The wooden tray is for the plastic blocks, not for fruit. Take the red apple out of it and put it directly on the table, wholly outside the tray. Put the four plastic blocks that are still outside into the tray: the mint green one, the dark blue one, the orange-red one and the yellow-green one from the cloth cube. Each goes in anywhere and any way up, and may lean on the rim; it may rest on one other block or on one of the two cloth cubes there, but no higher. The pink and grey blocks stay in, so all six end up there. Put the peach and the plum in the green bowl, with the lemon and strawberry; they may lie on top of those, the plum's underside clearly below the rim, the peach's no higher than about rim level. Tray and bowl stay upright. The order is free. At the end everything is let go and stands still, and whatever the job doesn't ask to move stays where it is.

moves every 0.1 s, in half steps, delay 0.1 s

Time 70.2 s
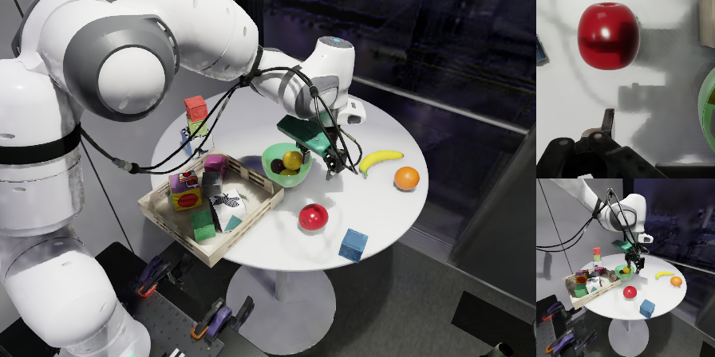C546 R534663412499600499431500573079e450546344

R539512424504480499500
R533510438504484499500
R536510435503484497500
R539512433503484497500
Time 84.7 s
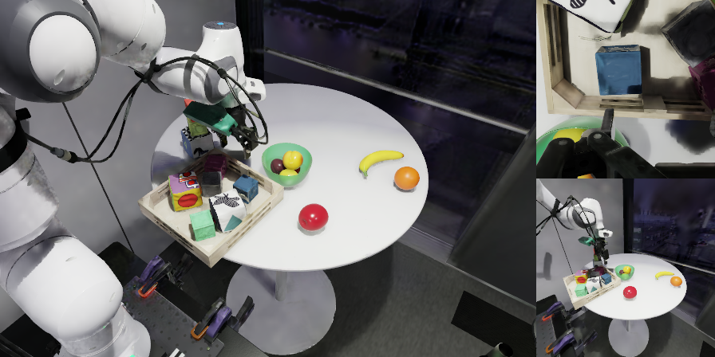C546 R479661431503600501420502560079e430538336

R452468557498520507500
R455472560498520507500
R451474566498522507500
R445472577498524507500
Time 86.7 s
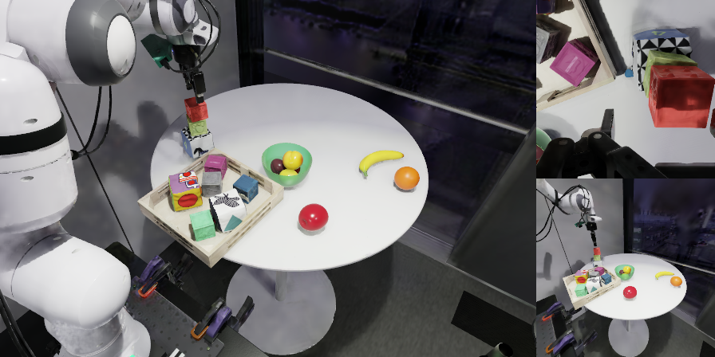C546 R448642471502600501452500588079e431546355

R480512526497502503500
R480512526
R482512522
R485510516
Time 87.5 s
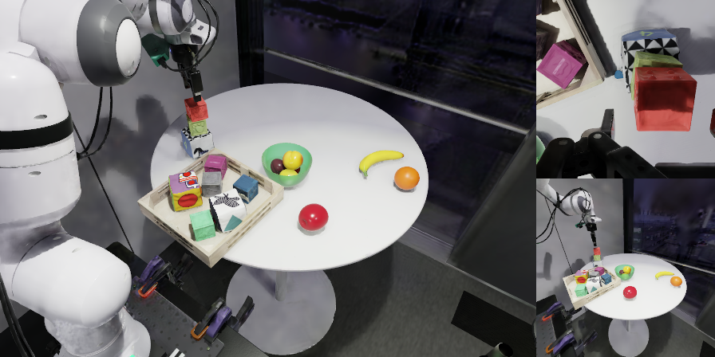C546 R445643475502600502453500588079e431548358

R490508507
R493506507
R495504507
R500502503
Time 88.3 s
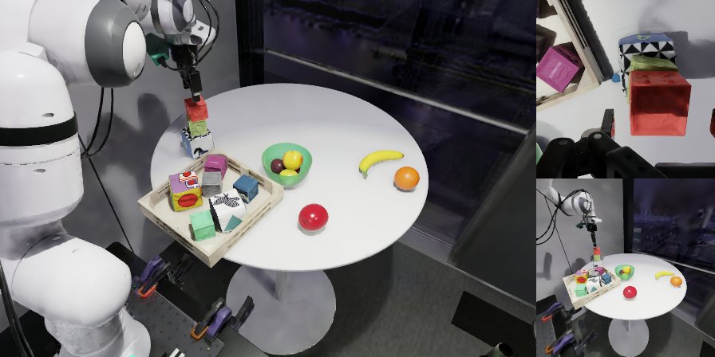C546 R444644476501600500453500588079e432549360

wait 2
R499518499
R499532499
R499542499
R500546500
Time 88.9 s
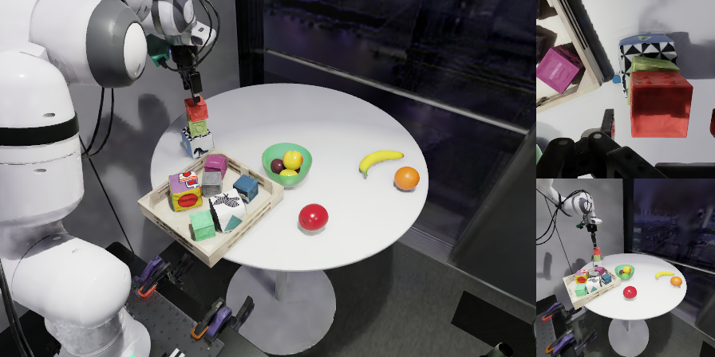C546 R444645476500600499453501588079e432549360

R500542503
R500536506
R500530506
R501528504
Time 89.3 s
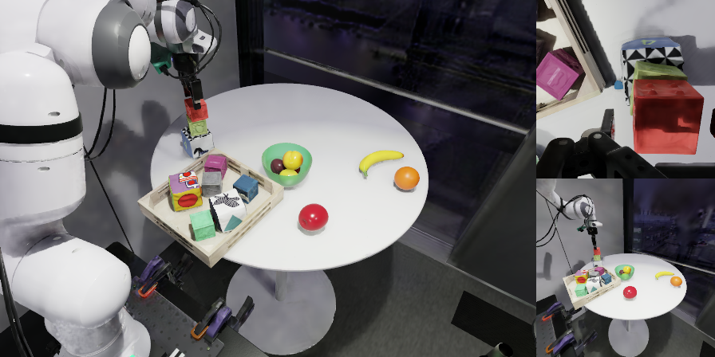C546 R444650475500600498453502588079e433551362

R501528504
R501528504
R501522504
R501516504
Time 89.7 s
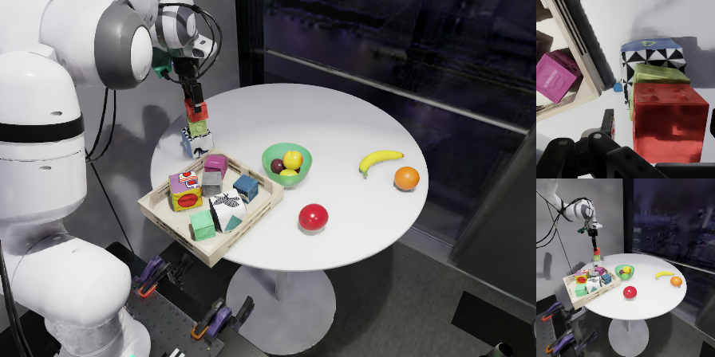C546 R444653475500600498453502588079e433551363

R503510506
R503508506
R503506503
R503504500
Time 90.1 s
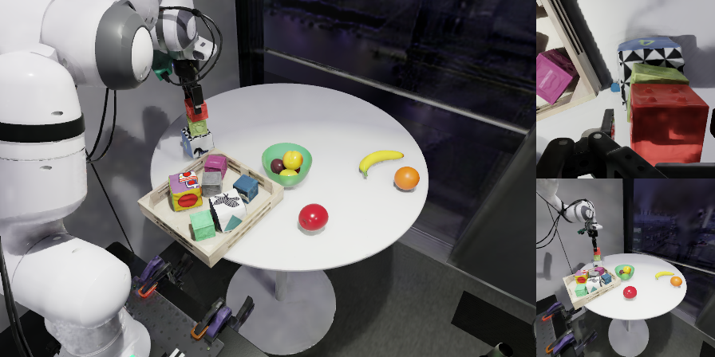C546 R444655476500600499453501588079e433551363

hold
R503498497
R503496497
R500496497
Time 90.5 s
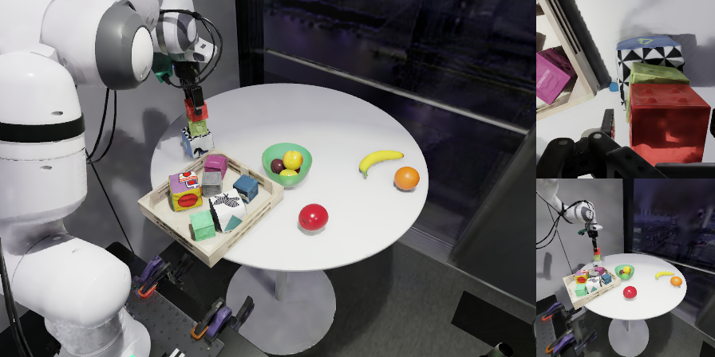C546 R444655476500600500453500588079e433551363

R500496497
R497496497
R497496497
R497498497
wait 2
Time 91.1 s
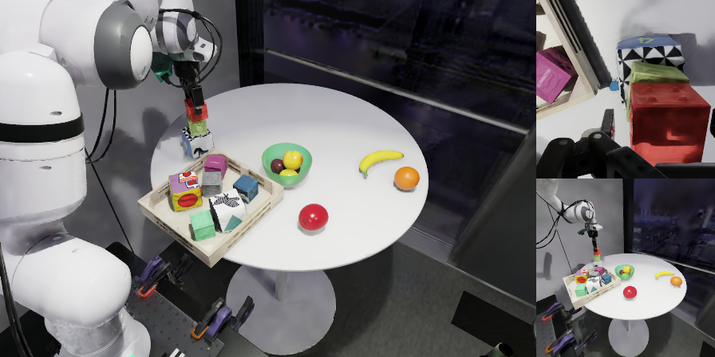C546 R444655476501600500453500588079e433551363

hold
hold
hold
R500498500500500503460
R500498500500500503460
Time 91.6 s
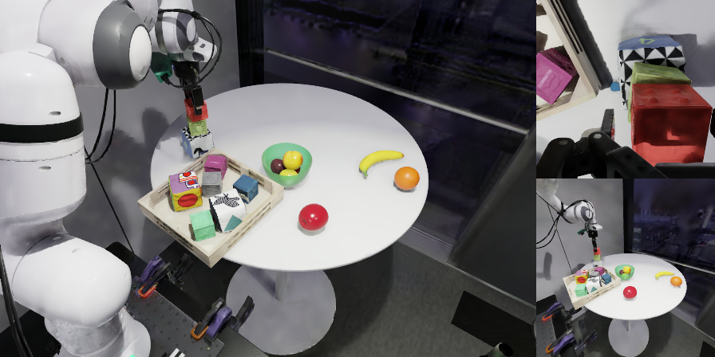C546 R444655476501600500453500588078e433551362

R500498500500500503460
R499498501500500503460
R499498501500500503460
R499498501500500503460
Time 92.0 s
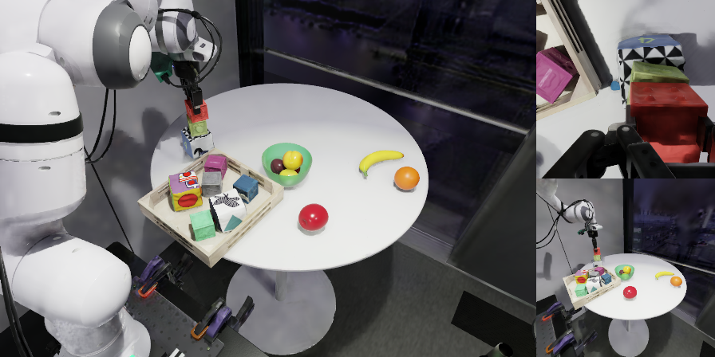C546 R444655476501600500453500588046e433551362

R499498501500500503460
R499498501500500503460
R500480497499500501460
R502462496
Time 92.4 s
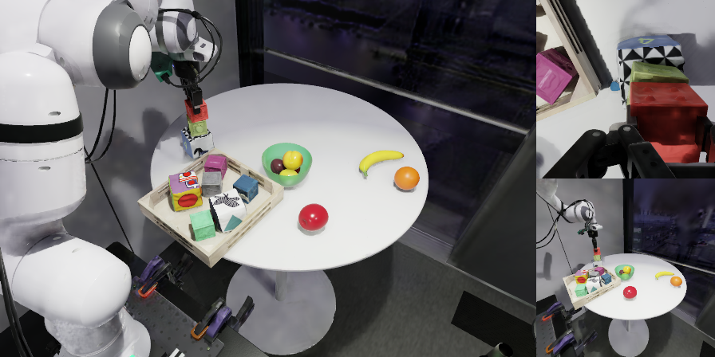C546 R444655476500600500454500589045e433551362

R513450472
R522444447499496501490
R533456424499492501490
R540472404497490500490
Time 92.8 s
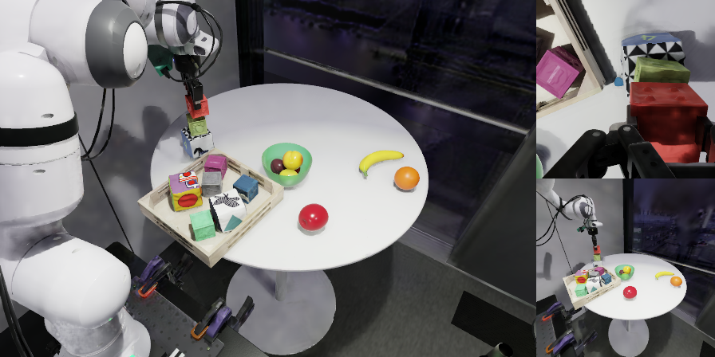C546 R446649474500600501454499589045e432548359

R538486398497490500490
R535506398499488499490
R532522401501488499490
R533534405501488499490
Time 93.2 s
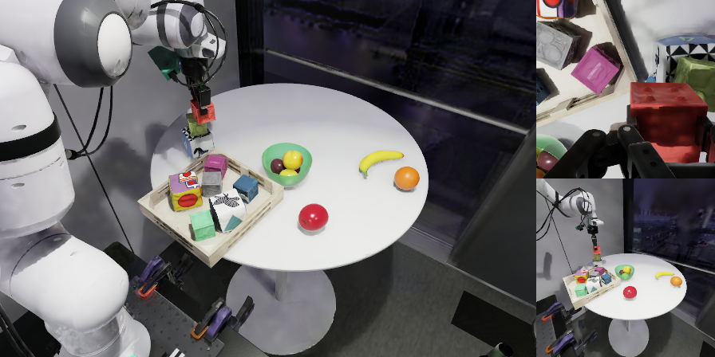C546 R453647461499600499451500587045e431543350

R525530426503490497490
R521542437503490497490
R518554446504490499490
R518564448504490499490
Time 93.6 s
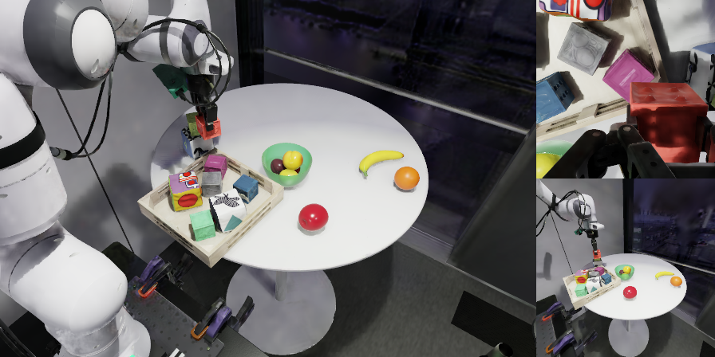C546 R457653450500600499448501586045e430540344

R516554458503492500490
R511552474501492499490
R506544489504494499490
R501542499504494499490
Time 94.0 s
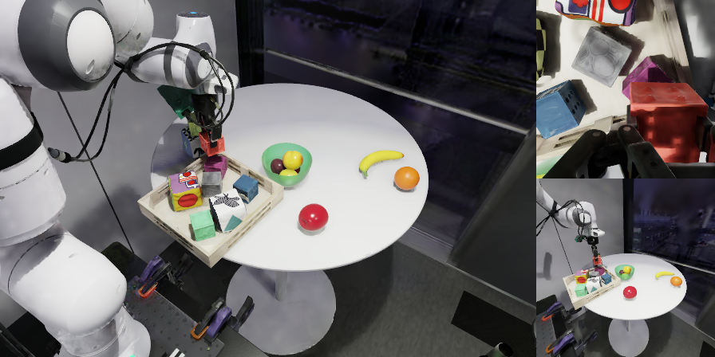C546 R459662444499600499447501585045e430540343

R503542503503494497490
R504540507
R505536509
R507532510501494499490
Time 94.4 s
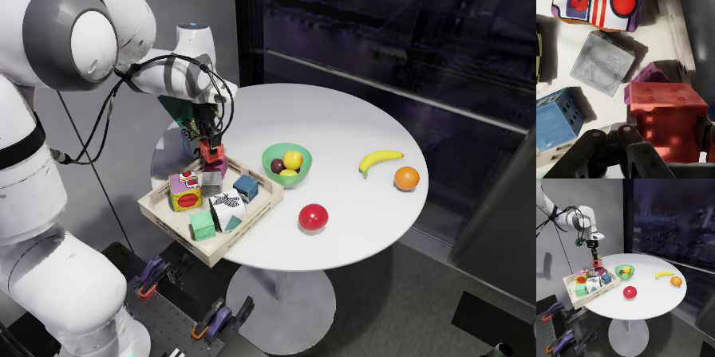C546 R458667443499600500447500585045e431540344

R508528509500494497490
R508528509500494497490
R508528509502494496490
R509524510502494496490
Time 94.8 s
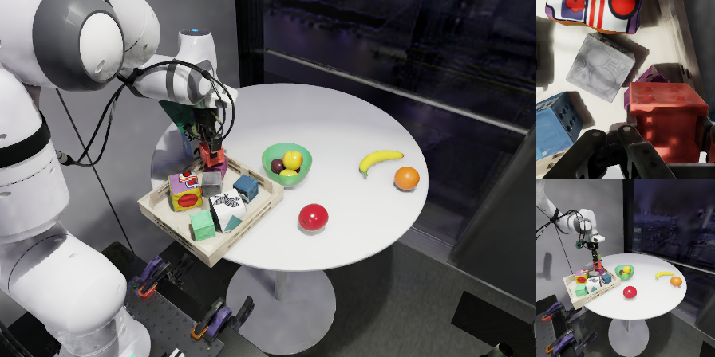C546 R458670442498600499447500585045e432541346

R508518509502494496490
R508512509502494496490
R508508509502494496490
R508506509502494496490
